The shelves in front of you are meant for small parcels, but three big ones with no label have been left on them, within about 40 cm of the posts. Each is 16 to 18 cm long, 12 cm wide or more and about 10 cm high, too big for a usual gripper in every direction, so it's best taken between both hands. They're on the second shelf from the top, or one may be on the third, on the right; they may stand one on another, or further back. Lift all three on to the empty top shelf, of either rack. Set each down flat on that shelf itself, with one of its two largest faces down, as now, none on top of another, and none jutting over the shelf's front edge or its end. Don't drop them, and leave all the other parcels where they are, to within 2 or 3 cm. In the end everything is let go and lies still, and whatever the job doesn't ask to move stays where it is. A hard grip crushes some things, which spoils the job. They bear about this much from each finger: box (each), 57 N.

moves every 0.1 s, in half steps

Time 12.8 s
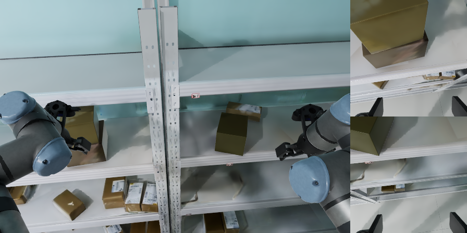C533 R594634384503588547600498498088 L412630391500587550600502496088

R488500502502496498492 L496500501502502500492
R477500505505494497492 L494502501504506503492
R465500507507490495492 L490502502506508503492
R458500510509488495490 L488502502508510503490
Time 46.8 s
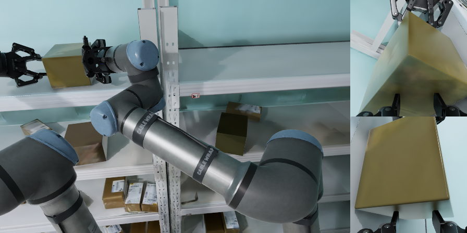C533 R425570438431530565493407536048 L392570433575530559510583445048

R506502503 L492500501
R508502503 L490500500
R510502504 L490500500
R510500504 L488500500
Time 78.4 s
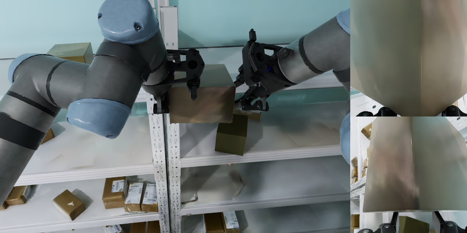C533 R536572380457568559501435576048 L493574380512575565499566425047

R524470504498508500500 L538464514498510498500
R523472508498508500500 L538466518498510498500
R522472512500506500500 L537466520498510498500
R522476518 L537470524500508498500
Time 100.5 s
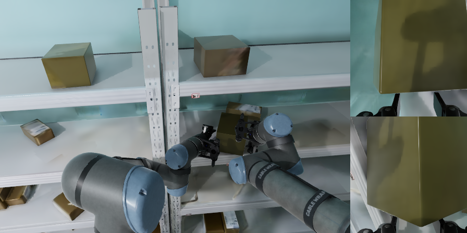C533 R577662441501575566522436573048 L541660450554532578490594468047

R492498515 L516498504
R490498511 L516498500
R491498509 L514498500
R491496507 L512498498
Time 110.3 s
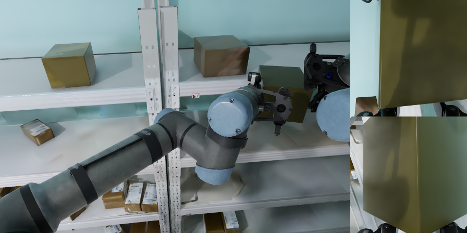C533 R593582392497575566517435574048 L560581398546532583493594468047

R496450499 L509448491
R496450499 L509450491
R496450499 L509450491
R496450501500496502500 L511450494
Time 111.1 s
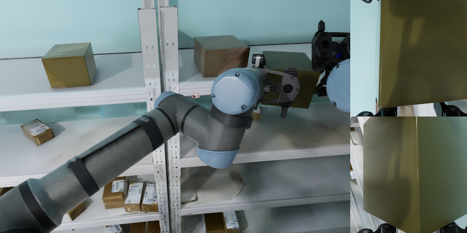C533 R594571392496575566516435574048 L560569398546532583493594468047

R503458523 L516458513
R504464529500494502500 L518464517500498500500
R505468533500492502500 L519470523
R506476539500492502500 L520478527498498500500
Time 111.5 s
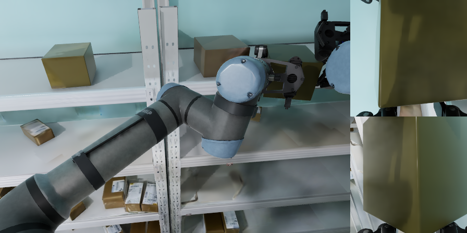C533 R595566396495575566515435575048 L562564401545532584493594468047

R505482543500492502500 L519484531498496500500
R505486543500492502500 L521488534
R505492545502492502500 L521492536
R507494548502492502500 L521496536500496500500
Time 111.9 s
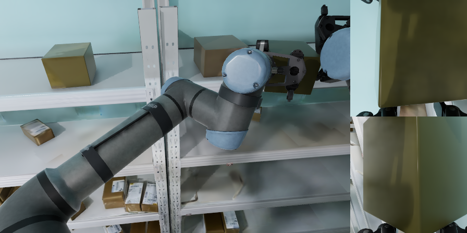C533 R597565400494575566514436575048 L563563405543532584494594467047

R507496548502492502500 L521500536
R507498548502492502500 L520500538500496498500
R507498548500492502500 L520502538
R507500548500492502500 L520502538500496498500
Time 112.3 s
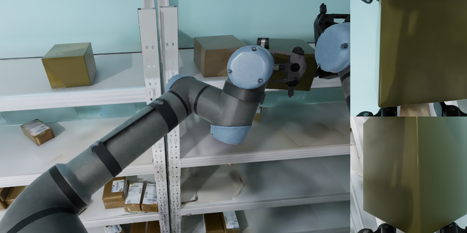C533 R599565406492575566512435575048 L565563410541532585495594467047

R507500548500492502500 L520502538
R507500548500492502500 L520502538500496500500
R505500547502492500500 L520502538
R507498548502492500500 L520502538500496500500
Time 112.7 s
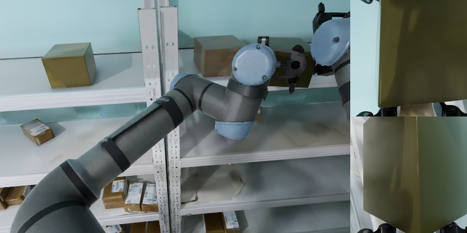C533 R600565412491575565510436576048 L566563415539532586495594467047

R505498547502492500500 L520502538
R505498547502492502500 L520502538498496500500
R505498547500492502500 L520502538
R505500547500492502500 L520502538498496500500
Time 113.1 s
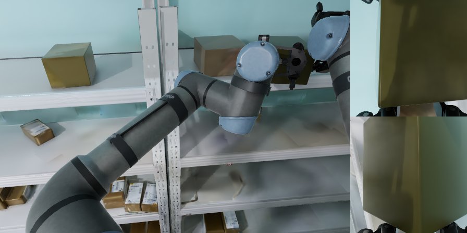C533 R602565418489575565508435576048 L568563420537532587496594467047

R507500548500492502500 L520502538
R507500548500492502500 L521502536500496498500
R507500548502492502500 L521502536
R505500547502492502500 L521502536500496498500
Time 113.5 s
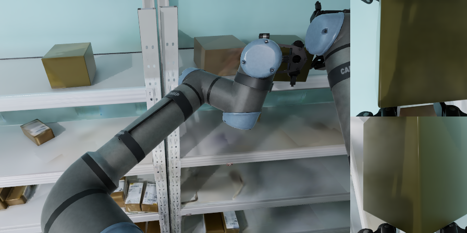C533 R603566424488575565507436576048 L569563425535532588497594467047

R507500548502494502500 L520502538
R507498548502494502500 L520502538500496500500
R507498548500494502500 L520502538
R507498548500492500500 L520502538500496500500
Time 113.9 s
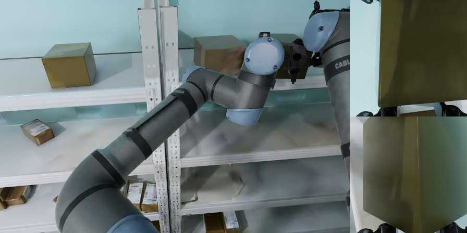C533 R605566429486575565505435576048 L571564430533532589498594467047

R507500548500492500500 L520504538
R505500547500492500500 L520504538500496500500
R505500547502492502500 L520504538
R505500547502492502500 L520504538500496500500
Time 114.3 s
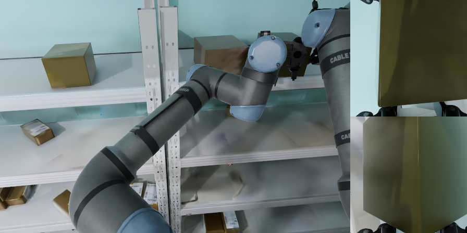C533 R607566435485575564503436576048 L572564435531532589498594467047

R505500547502492502500 L522504538
R505498547502492502500 L522504538500496498500
R505498547500492502500 L522504538
R505498547500492502500 L522504538498496498500
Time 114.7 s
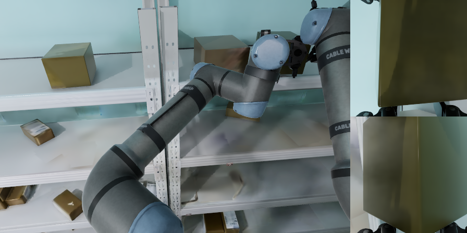C533 R608567441483575564502435576048 L574564440529532590499594467047

R505500545500492502500 L520504538
R505500545500492502500 L520504538498496500500
R505500545500492500500 L520504538
R505500545502492500500 L520504538500496500500
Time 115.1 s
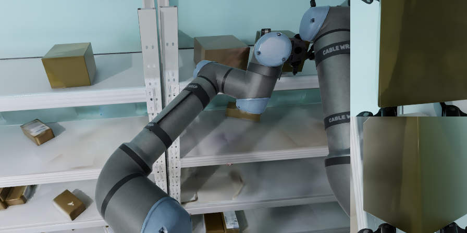C533 R610567447482575563500436577048 L576564445528532591500594467047

R505500547502494500500 L520504538
R505500545502494502500 L520504538500496500500
R503500543500494502500 L521506536
R503500535500494502500 L518504527
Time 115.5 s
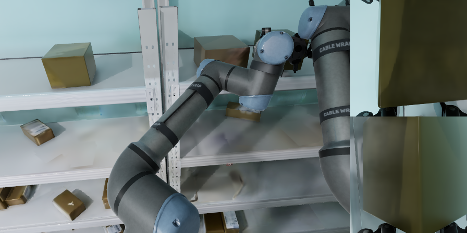C533 R611567452481575563498435576048 L577565450526532591500594467047

R501502531500494502500 L516508525500498500500
R500504528500494502500 L517510521
R500506526 L517510521500498498500
R497504520 L514510514
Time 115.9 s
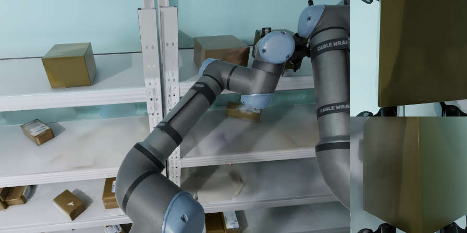C533 R612568455480575563498436577048 L578565453524532592501594467047

R497506518 L512510512
R496506514 L511512508
R494510511 L511514506
R495512509 L510516504
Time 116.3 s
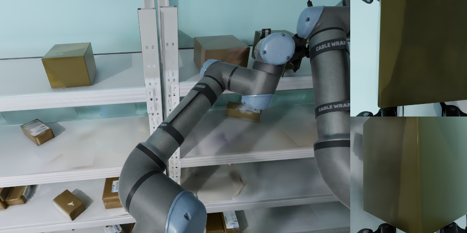C533 R613569458479575562497436577048 L579567455524532592502594467047

R495514507 L510518502
R493512503 L510518500
R494510501 L509514497
R492506499 L509512495
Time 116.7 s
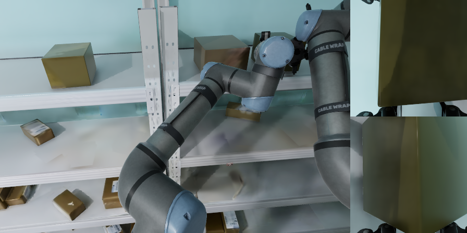C533 R613571459479576562497436577048 L579569455524532592502594467047

R492506499 L507510495
R494504499 L505510495
R496502497 L503506494
R500498498 L501504494
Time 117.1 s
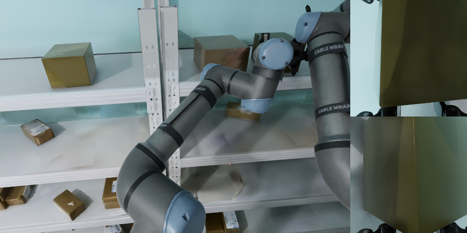C533 R613572459479575562497436577048 L579570455524531592502594467047

L501502496
R502496498 L499500496
R504494499
R504494499 L496498497
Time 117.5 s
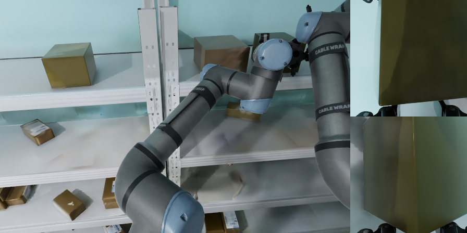C533 R613572458478575562497436577048 L579570455524532592502594467047

R506494499 L496496497
R506494499 L494494497
R508494501 L492494497
R508494501 L492492497
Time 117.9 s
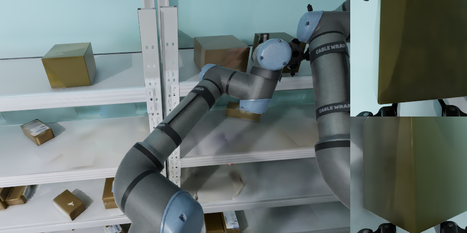C533 R614572458478575562497436577048 L578570455524532592501594467047

R510494502 L490492498
R510496500 L490492498
R510496500 L490492498
R508496499 L492492497
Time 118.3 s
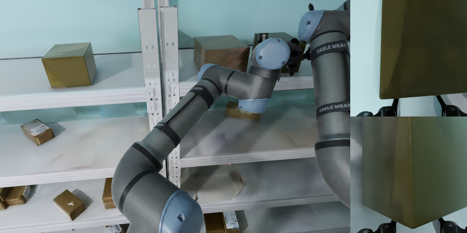C533 R615571459478575562497436577048 L578570455524532592501594467047

R506496499 L494492497
R504498501 L496494497
L498494498
L498494500
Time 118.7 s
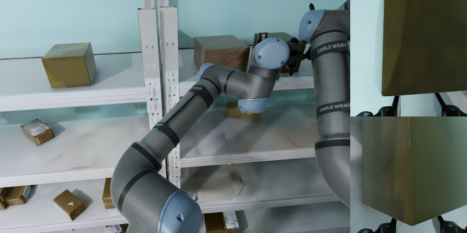C533 R615571459478575562497436577048 L577570455524532592502594467047

L498496500
hold
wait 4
R500492490 L502492490502498500500
R501484480 L503486482506498501500
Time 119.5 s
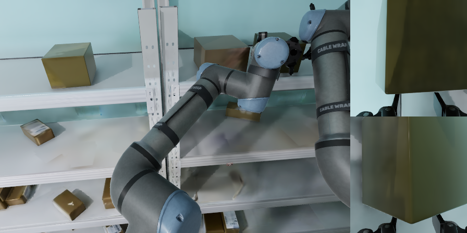C533 R615571459478575562497436576048 L577569455525532592502594467047

R500476472 L502478472508498501500
R502470464 L504474464510500502500
R500466460 L504474462510500502500
R500466460 L504472460510500502500
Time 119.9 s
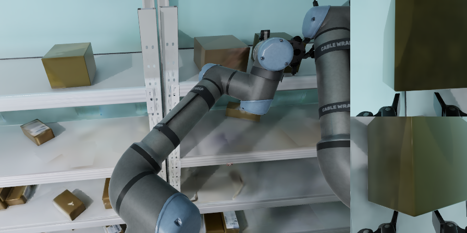C533 R616568455478575562497436576048 L577566451524528593502596471047

R501466458 L504472460510500502500
R502466458 L504472460510500502500
R502466458 L504472460512500502500
R502466458 L504472460512500502500
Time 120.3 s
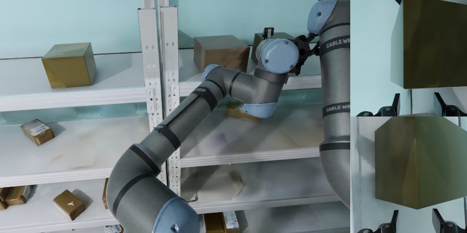C533 R616565450478575562497436576048 L577562446524524594501597475047

R501466458 L504470460512500500500
R501466458 L504470460512500500500
R501466458 L504470460512500500500
R501466458 L504472460512500502500
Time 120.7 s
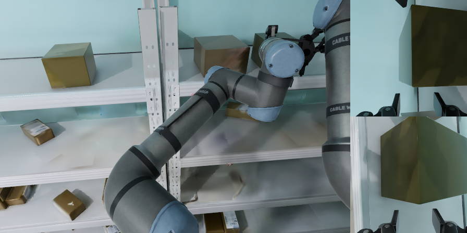C533 R616561446478575562497436576048 L577558442524519595501598480047

R502472464 L503476466508500501500
R500480474 L502484476
R500486484 L502492484
R500492490 L501498492
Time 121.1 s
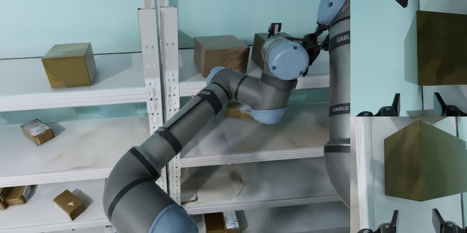C533 R616558443478575562497436576048 L577555439523516596501599483047

R499494494 L503500494
R499496496 L503502496
R499498496
hold
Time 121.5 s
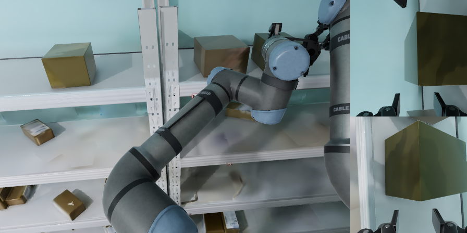C533 R616558442478575562497436576048 L578555438523516596501599483047

hold
hold
hold
hold
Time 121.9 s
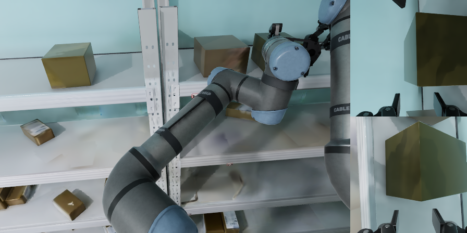C533 R616558442478575562497436576048 L578555438523516596501599483047

hold
hold
hold
hold
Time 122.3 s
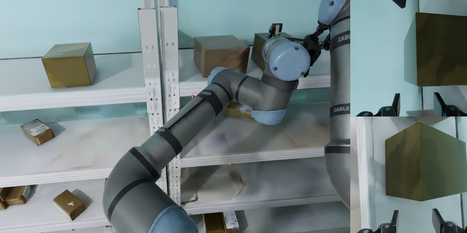C533 R616558442478575562497436576048 L578555438523516596501599483047

hold
hold
hold
hold
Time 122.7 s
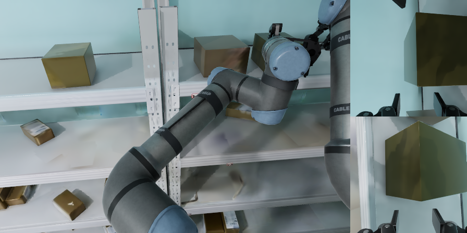C533 R616558442478575562497435576048 L578555438524516596501599483047

hold
hold
hold
hold
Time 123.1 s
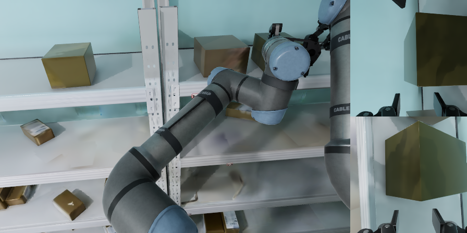C533 R616558442478575562497435576048 L578555438524516596501599483047

done
